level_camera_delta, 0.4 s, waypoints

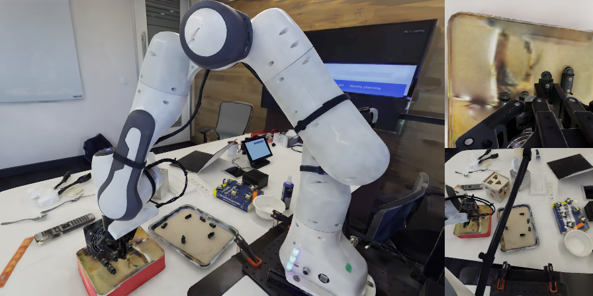R -288 560 523, 0 100 -1, -57 0 -82, 15. Camera 664, 2 35 94, 100 -6 0

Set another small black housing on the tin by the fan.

R494524497500505501485
